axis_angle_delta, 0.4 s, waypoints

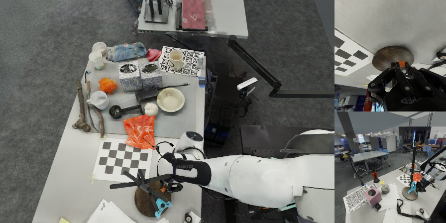R 585 31 63, 31 44 -84, -78 63 4, 21. Camera 571 160 1085, 1 -46 -89, -100 -4 1

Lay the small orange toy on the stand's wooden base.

position: 2.1 -1.2 -2.5; rotation: -0.75 -0.48 -0.46 2.6; gripper: 0.0
